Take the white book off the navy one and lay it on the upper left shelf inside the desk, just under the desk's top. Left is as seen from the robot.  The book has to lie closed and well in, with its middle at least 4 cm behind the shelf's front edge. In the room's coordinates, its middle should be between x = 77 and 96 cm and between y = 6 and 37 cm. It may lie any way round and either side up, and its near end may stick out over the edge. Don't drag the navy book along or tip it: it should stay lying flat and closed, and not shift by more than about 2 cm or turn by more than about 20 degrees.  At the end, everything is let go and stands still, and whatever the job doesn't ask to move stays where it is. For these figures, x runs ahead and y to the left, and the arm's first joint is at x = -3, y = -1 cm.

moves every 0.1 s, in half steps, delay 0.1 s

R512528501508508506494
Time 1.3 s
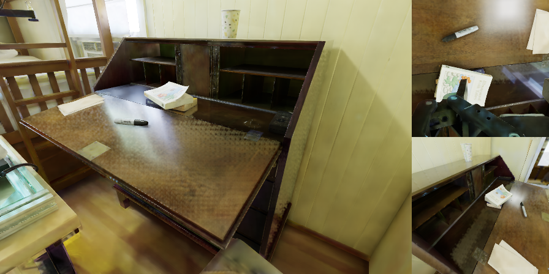C527 R433474408483596522418474551088e350407318

R522554503515516511494
R526564504517520513500
R530578506521524517494
R533582510525524517494
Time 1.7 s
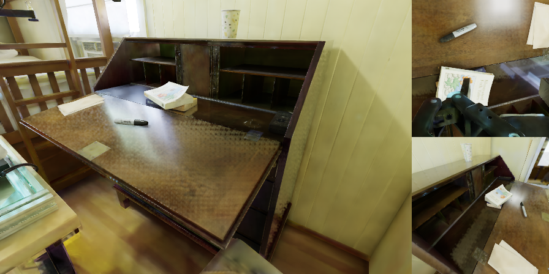C527 R436481408480594529424466556081e352406318

R531572510523522513500
R533576508525522515494
R535578508525524515494
R533568508523520513500
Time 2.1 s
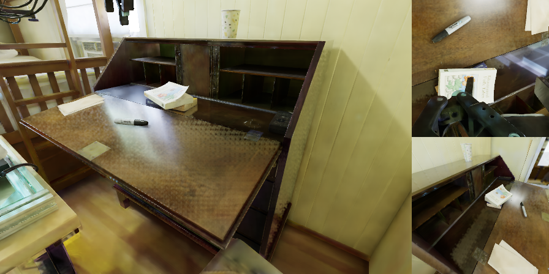C527 R440492409477588542435454560070e356405320

R535574508523522513494
R537578512525524513494
R533568514523520511500
R535576512523522513494
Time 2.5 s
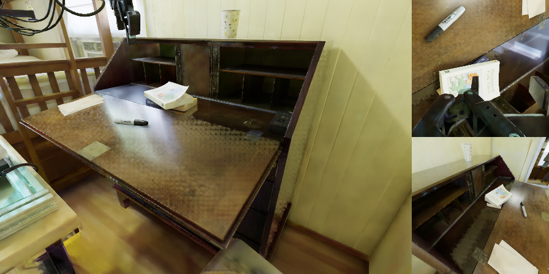C527 R444503409476581554446443562064e361404324

R537580512523524515494
R535572512521522511500
R539580508519522511500
R543584509521524513500
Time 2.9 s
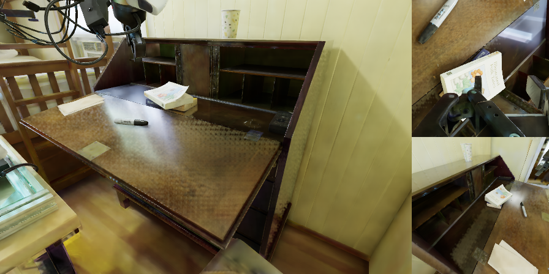C527 R448514410476572565459432560057e369403330

R541574508517520511500
R544582505517522511500
R547584507519520513500
R545572509517518511500
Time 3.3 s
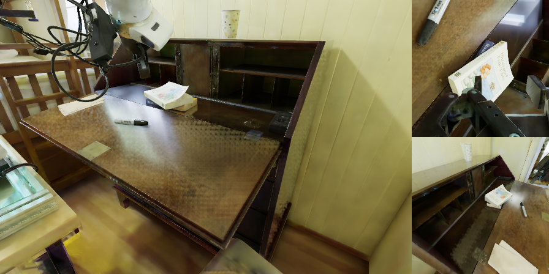C527 R452524411481562576473422557057e378404342

R550580505517518511500
R550580505515518511500
R548576505517516509500
R540558500510510505500
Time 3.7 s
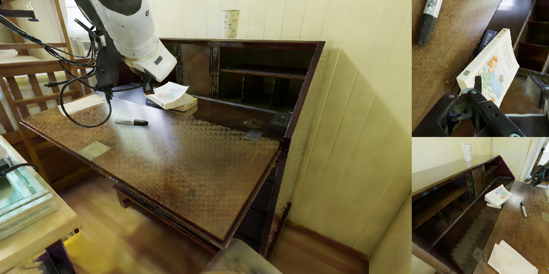C527 R457534412485554583485416552057e388408359

R536550502510508505500
R532538506510508505500
R531530508512510503500
R526528504510508503500
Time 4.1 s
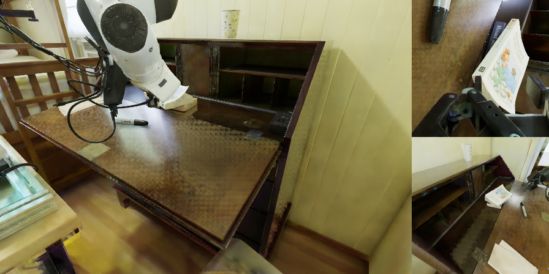C527 R460542411487550586491414549057e396414370

R522524505510508501500
R520518505510506501500
R520516507510506501500
R520514507510506501500
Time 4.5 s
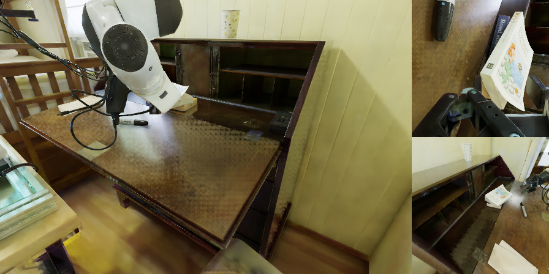C527 R461546411490548587495412547057e400417374

R520514505510506501500
R516510505508504500500
R514504505506502498500
R512498505506500498500
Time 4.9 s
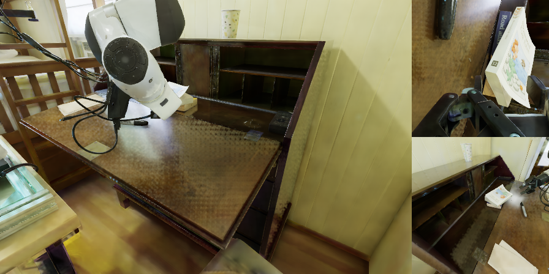C527 R462548411491546588497411546057e402420376

R512494507506500498500
R510492507506500498500
R510494505506500498500
R508496504
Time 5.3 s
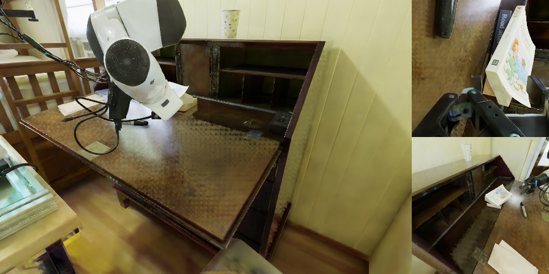C527 R463548412491545589497411545057e403420376

R506498502
hold
hold
hold
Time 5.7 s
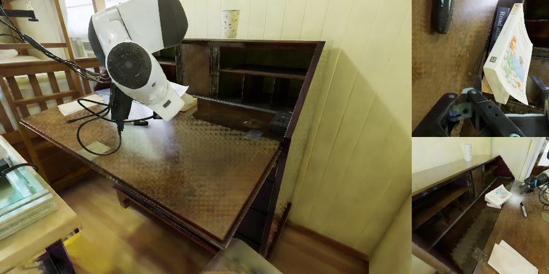C527 R464547412491544590496410543057e404421376

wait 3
R498514508
R497530516
R494542526
R492550533
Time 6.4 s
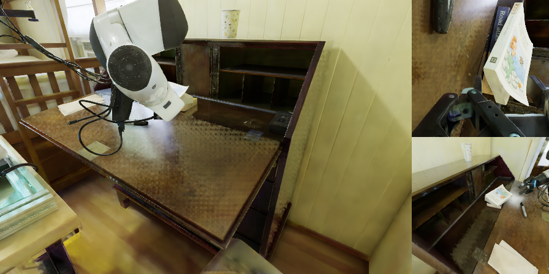C527 R464549414492543590496410543057e405422378

R494548538
R497540544
R499526542
R500516540
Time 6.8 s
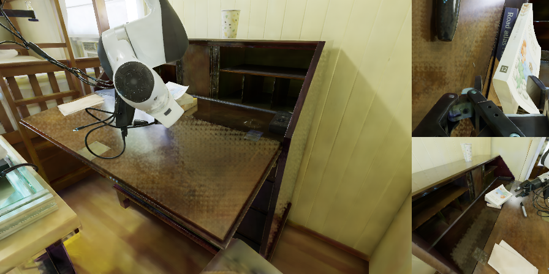C527 R462555421491542590497409542057e406426381

R500510536
R500506536494500498500
R498508534492502498500
R498508532492502498500
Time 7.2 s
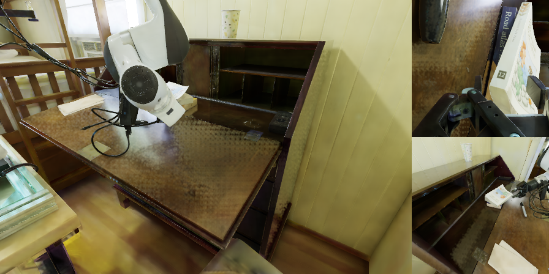C527 R462555426491541591495409541057e406427383

R498508528492502500500
R497506524492502500500
R501504518492502500500
R501504516492504500500
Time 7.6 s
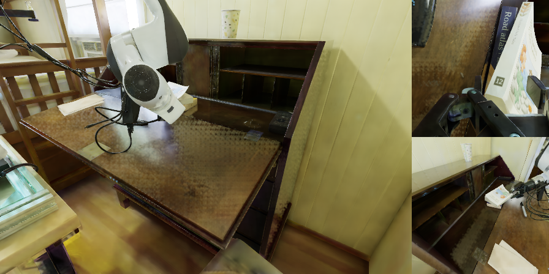C527 R461556430490541591494409541057e405427385

R501504512492504502500
R500504508492504502500
R500500500494502502487
R502498494494504502487
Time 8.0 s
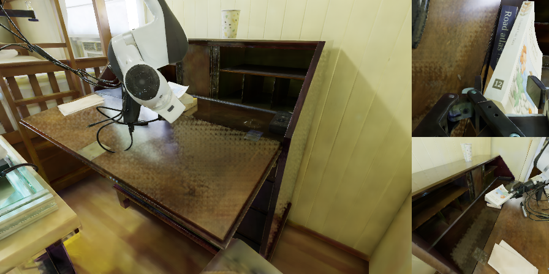C527 R461556432491541591494409541054e405427385

R504494492498504504460
R503490490504504504460
R503484488510502505460
R501478488516502505463
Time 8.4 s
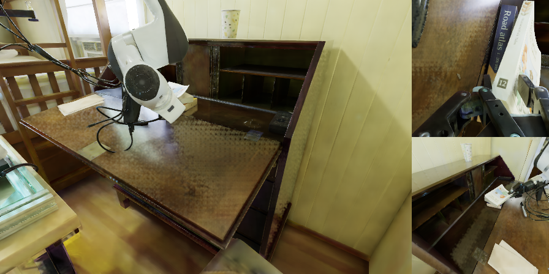C527 R462555431491539592495408539036e406427385

R499474488520502505465
R497470488522500503467
R495456490524500503469
R494444494528500502471
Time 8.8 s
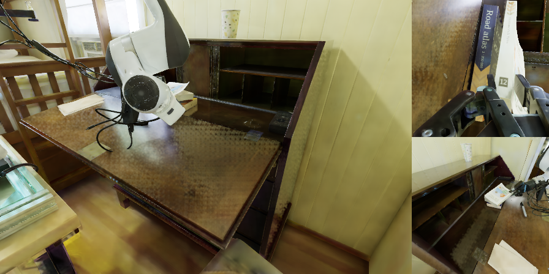C527 R462550431491528596497404527027e408428382

R490418497532500502473
R486398499536500504475
R480372503538500504477
R474348506538500504477
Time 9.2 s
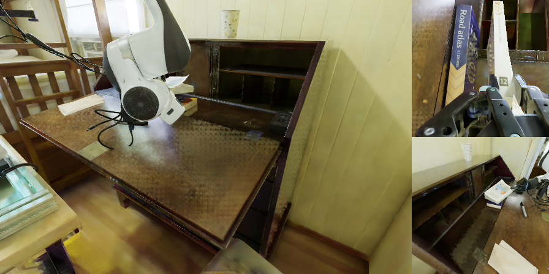C527 R462540430491512599499401512024e410427379

R474372506528500502477
R476402503518500503490
R476434501510498503490
R476454499506498506490
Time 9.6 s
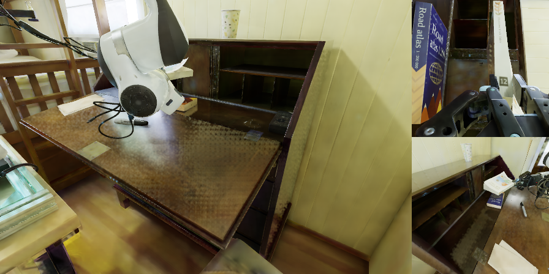C527 R462529431492502600498400502024e409424376

R476464497504496506490
R478466497504496506490
R482468497504498504490
R490472499
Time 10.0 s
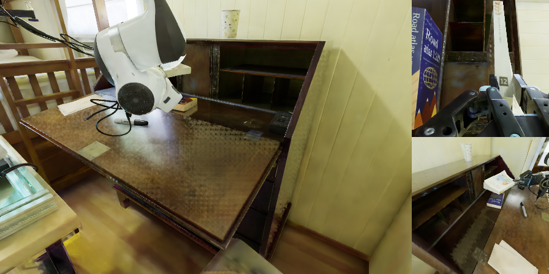C527 R459526431490501600499400501024e407422374

R496482498
R500492500
hold
R502508502
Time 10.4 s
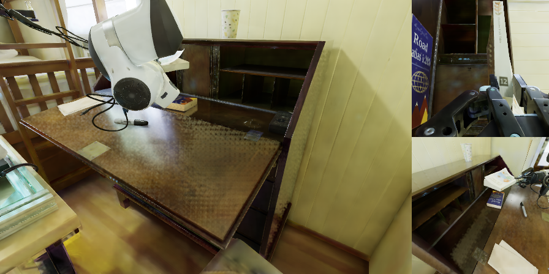C527 R459523431491499600500400499024e406420372

R502510502
R502510502
R504510500
R504510500
R504510500
R504510500
R504508500
R504506502
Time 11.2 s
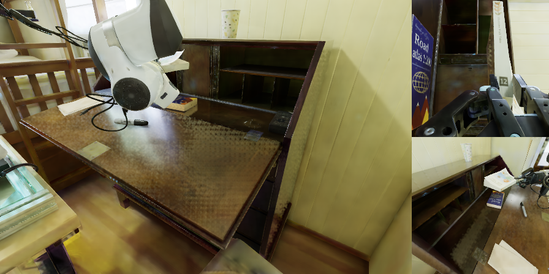C527 R458524431491500600500400500024e406420372

R504504502
R504502502
R504500502
hold
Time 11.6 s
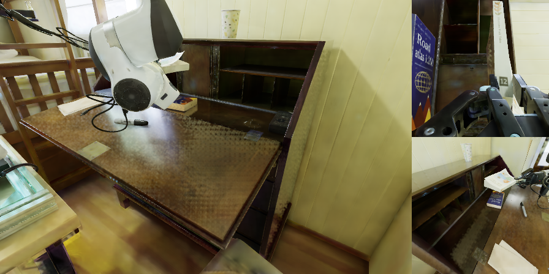C527 R459524431491500600500400500024e406421372

hold
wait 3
R477500521
R456500543500504500490
R441498558
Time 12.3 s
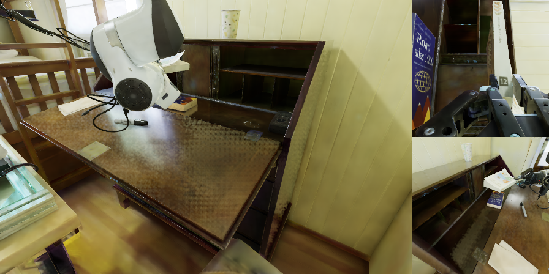C527 R458525432490501599500400501024e405420373

R430494570500508498490
R424486573500510496490
R430482566502512496490
R432478566502514496490
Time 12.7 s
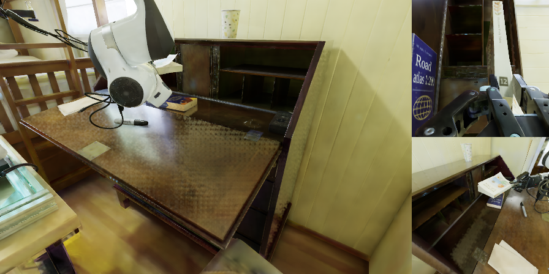C527 R448527444490502600500400502024e401419375

R434478566502514496490
R438480562502514496490
R440482568502514496490
R444484570500512496490
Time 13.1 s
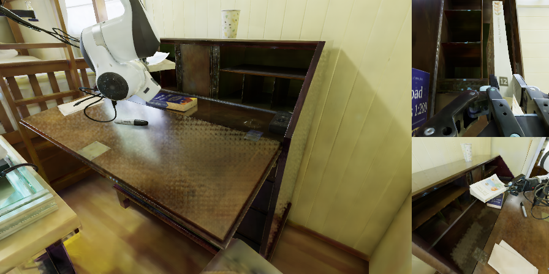C527 R440526455494501600500400501024e395416377

R450484569500512496490
R452486573500512496490
R456486575500512496490
R460488571500512496490
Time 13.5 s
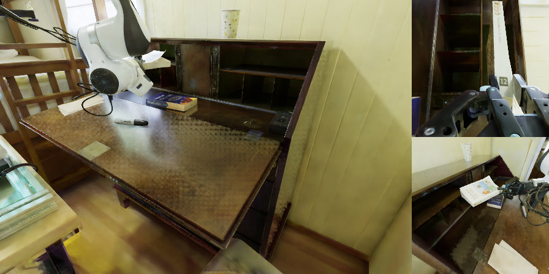C527 R433525468498501600500400501024e391415379

R462488574500510496490
R467488580500510496490
R473490580500510496490
R475494586500510496490
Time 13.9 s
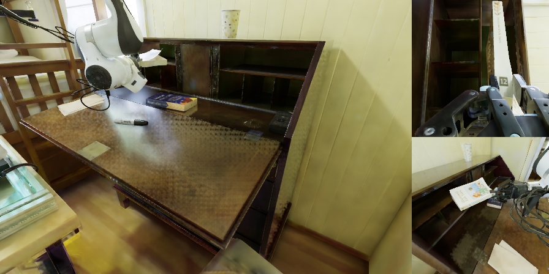C527 R427525479502501600501400501024e387415382

R477498588500510494490
R481506587498508494490
R487512591498508494490
R496516594498508496490
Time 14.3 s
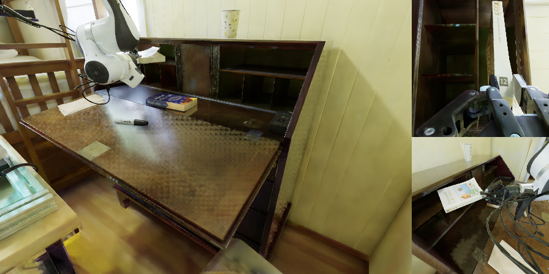C527 R423523492505500600501400500024e384416386

R502516594498508496490
R512518595498508496490
R518520597498508496490
R524520591498506496490
